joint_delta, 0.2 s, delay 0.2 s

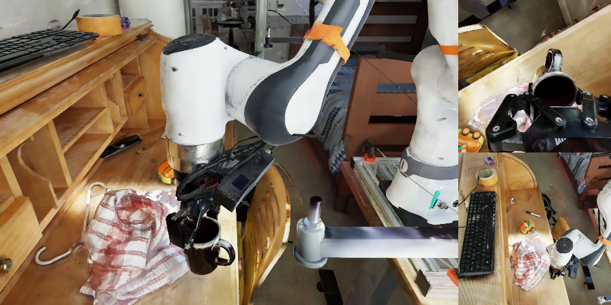R joints 7 22 19 -116 -11 138 60, 539 260 133, 0 -1 -100, 46 89 -1, 72. Camera 469 652 532, 4 -87 -48, -100 -5 0

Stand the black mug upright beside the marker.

R493500506502506498489460
